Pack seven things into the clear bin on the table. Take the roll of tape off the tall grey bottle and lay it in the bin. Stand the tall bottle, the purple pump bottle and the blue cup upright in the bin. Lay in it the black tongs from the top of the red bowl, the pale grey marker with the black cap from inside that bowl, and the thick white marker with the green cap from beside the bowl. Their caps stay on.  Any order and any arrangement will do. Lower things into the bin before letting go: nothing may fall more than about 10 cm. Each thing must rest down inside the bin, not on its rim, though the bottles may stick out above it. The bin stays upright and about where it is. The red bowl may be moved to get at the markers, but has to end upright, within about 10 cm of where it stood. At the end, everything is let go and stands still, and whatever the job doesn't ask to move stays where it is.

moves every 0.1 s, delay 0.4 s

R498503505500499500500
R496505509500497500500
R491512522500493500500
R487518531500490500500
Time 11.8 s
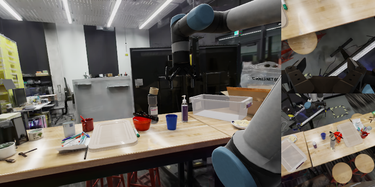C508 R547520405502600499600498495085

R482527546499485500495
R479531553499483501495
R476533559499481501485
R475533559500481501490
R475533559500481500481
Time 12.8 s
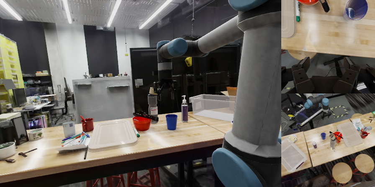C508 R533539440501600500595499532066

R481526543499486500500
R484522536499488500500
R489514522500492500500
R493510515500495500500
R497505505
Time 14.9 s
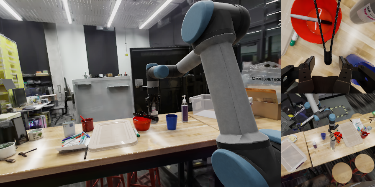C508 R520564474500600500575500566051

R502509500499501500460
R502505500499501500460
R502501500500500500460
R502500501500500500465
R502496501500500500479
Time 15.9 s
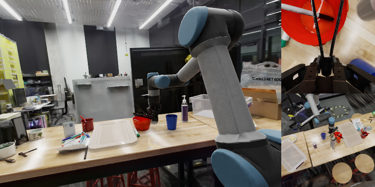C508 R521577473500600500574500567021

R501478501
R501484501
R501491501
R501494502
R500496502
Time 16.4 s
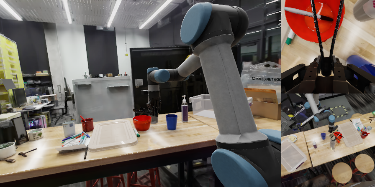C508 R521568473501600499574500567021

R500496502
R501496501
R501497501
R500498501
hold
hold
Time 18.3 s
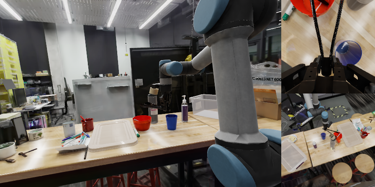C508 R542558467499600503561499579021

R567481521501504501490
R565482530500508501490
R564484533500509501490
R563486537500511501490
R562487537500512501490
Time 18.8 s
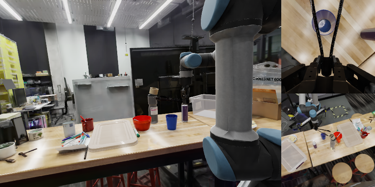C508 R574548470497600506556497583021

R562490538499513501490
R563493539499513501490
R563497539498514501490
R563500539498515500490
R563505539498516500490
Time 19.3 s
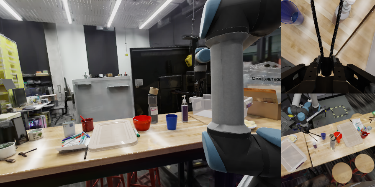C508 R602541485497600507569497573021

R563509540498516500490
R562516539497517500490
R560522539497517500490
R556534536497518499490
R551542534497518499490
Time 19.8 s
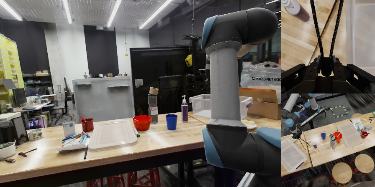C508 R631539503498600506583499555021

R540555527497517499490
R532563523498516500490
R522570516499513500490
R518572512499510500490
R510565506499505500490
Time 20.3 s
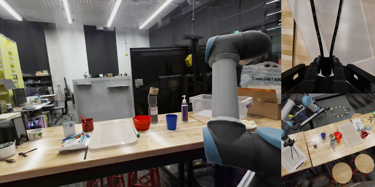C508 R656552519500600502595499531021

R505559502
R501546499
R500538498
R500527498
R500522498
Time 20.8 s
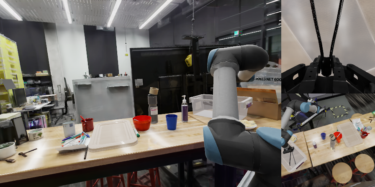C508 R664580526500600501599499516021

R501513499499501500515
R500508498499501500515
R500505498499501500515
R500505498499500500509
R500503499
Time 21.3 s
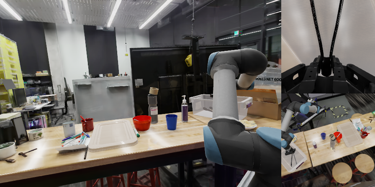C508 R664592526501600501599499516021

R500503499
R499502500
R500502500
hold
hold
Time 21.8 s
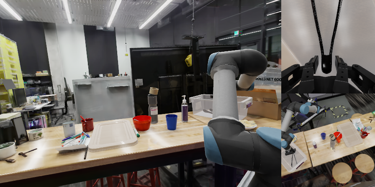C508 R664593525501600500599499515036

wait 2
R500493500
R500486500
R500466500
R500450501
R495431500501502500500
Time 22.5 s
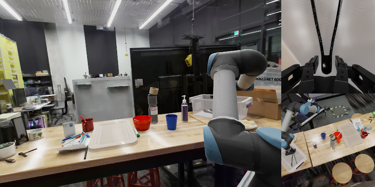C508 R664594525501600500599499515036

R489425500501503500500
R478423498502507500500
R470426498502509500500
R457436493502512500500
R449444489502513500500
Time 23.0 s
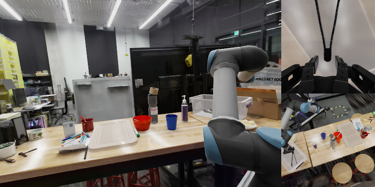C508 R664576525500600499599500514036

R438460482502514500500
R432470477502513500500
R427483473502513500500
R427489472502512500500
R427496471502512500500
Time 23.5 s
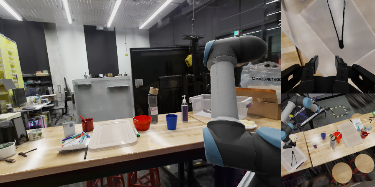C508 R647549522500600501600500497036

R427498471502511500500
R427501471502511500500
R428502472502511500500
R427504473502511500500
R427505473502512500500
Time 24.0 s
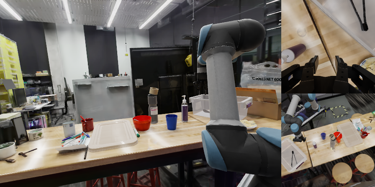C508 R615544511500600503598500478036

R427506474502511500500
R427506474502511500500
R427507475502511500500
R427508476502511500500
R427510477502511500500
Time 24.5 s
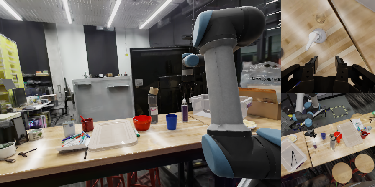C508 R583546499501600505592501461036

R427511477502511501500
R427513479501512501500
R427515482500512502500
R426518487497513503500
R426520490496514505500
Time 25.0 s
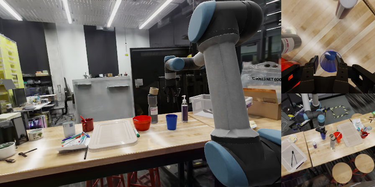C508 R550551489502600507584502446036

R429522497494515506500
R433523501492515507500
R447521506491513506500
R458518508491511506500
R475512507494507504500
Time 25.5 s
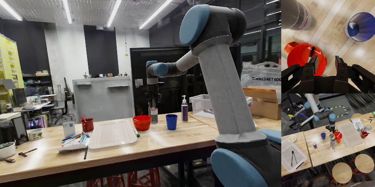C508 R517558482499600504571503430036

R483508506496505503500
R493503502498502501500
R496501501
R498499499
R498500499
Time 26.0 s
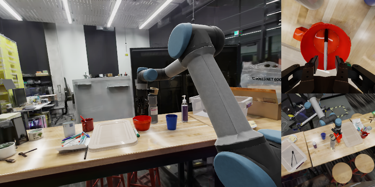C508 R497567485491599493558500418036

hold
hold
hold
hold
R499506499
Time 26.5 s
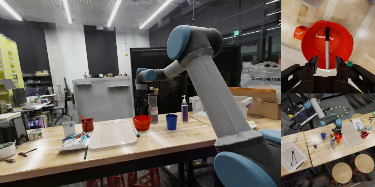C508 R496567486490599492557499418036

R499511499
R498524498
R497532497501500499500
R497534496
R497529496
R499521498
R499517498
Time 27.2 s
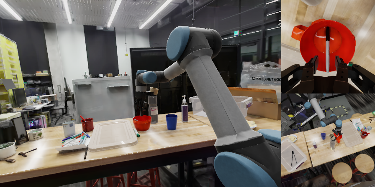C508 R495572485490599492557499418036

R500509499500500500464
R500504499500500500464
R500501499500500500465
R501500499500500500480
R501495499500500500490
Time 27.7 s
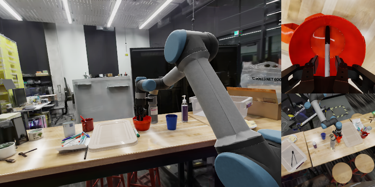C508 R494583485490599493557500418036

R501490499500500500490
R500475500500500500490
R500463501
R500456501
R500459501
